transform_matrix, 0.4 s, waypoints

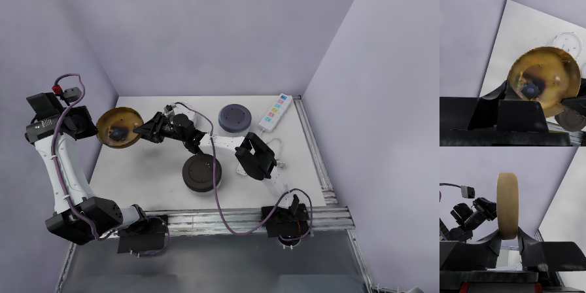R 309 277 256, 32 95 6, 13 1 -99, 36. L 311 432 285, 72 13 -68, 21 -98 4, 2. Camera -135 6 857, 51 -5 -86, -8 -100 2
right matrix: 0.937 0.132 0.322 0.309 -0.327 0.014 0.945 0.277 0.121 -0.991 0.056 0.256; gripper: 0.036
left matrix: 0.660 0.209 0.722 0.311 0.167 -0.977 0.130 0.432 0.733 0.035 -0.680 0.285; gripper: 0.002

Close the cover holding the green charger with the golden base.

right gripper: 0.000
left matrix: 0.661 0.211 0.720 0.310 0.166 -0.977 0.133 0.431 0.731 0.032 -0.681 0.284; gripper: 0.015
